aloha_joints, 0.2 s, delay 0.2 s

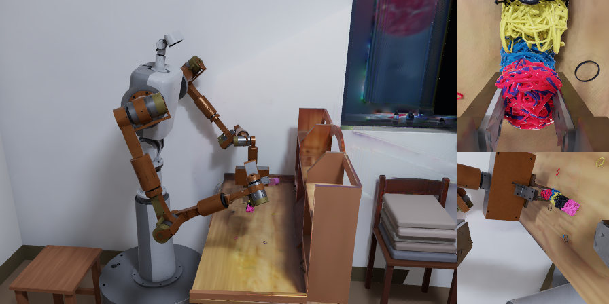R joints 123 -89 -65 -96 70 109 6, 389 -196 224, 0 88 -47, 28 -45 -85, 63. L joints 33 95 -30 -83 -39 99 9, 366 72 35, 0 0 -100, -100 1 0, 20. Camera 429 -1715 914, -9 93 -34, 100 10 0
[0.584, 1.656, -0.531, -1.445, -0.688, 1.728, 0.160, 0.24, 2.144, -1.546, -1.128, -1.680, 1.227, 1.906, 0.096, 0.75]

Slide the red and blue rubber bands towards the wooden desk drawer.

[0.591, 1.624, -0.544, -1.504, -0.697, 1.758, 0.155, 0.21, 2.144, -1.546, -1.128, -1.680, 1.227, 1.906, 0.096, 0.73]
